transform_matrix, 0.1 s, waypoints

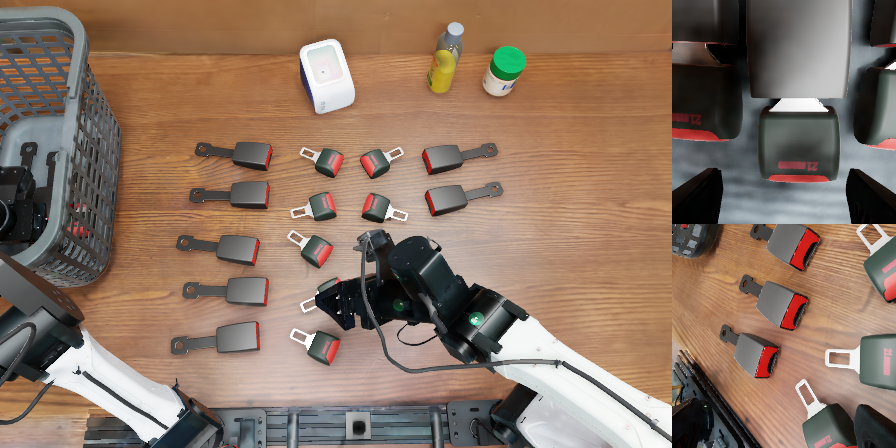R 194 25 150, 21 74 -64, 33 -67 -67, 73. L 336 558 87, 11 7 -99, 5 -100 -6, 60. Camera 35 46 888, 35 -3 -94, -4 -100 1
right matrix: 0.921 0.326 0.213 0.194 0.067 -0.672 0.738 0.025 0.384 -0.665 -0.641 0.150; gripper: 0.073
left matrix: 0.992 0.052 0.114 0.336 0.044 -0.997 0.070 0.558 0.117 -0.064 -0.991 0.087; gripper: 0.060

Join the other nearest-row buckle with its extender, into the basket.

right matrix: 0.888 0.397 0.232 0.187 0.105 -0.666 0.739 0.026 0.447 -0.632 -0.633 0.144
left matrix: 0.989 0.049 0.142 0.340 0.037 -0.995 0.088 0.558 0.146 -0.082 -0.986 0.140
